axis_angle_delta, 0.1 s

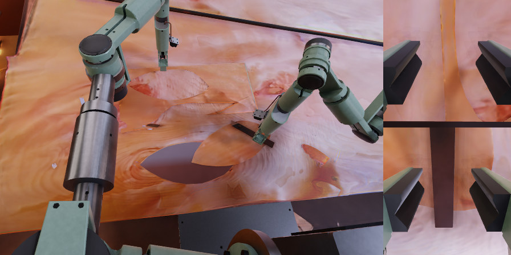R 355 -20 22, 8 0 -100, 80 -59 6, 40. L 670 287 35, -1 2 -100, -100 2 1, 48. Camera 38 296 755, 43 -11 -89, -11 -99 6

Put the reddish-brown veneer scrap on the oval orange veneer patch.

right position: 0.1 0.1 0.9; rotation: 0.13 -0.98 0.14 0.2; gripper: 5.2
left position: 0.0 0.0 0.0; rotation: 0.00 -0.07 -1.00 0.1; gripper: 5.0
